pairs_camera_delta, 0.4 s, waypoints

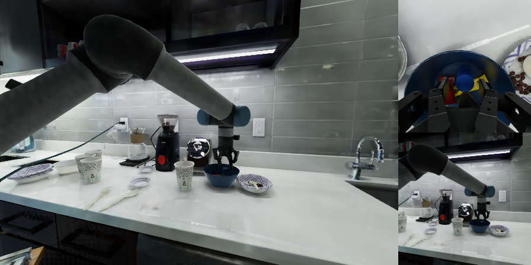R 130 171 692, -1 100 10, 82 6 -56, 46. Camera 310, 0 -100 -10

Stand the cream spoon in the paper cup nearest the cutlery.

position x=-113 y=-81 z=-66 rotation rx=+0.7 ry=-1.2 rz=-0.9 grip=-24
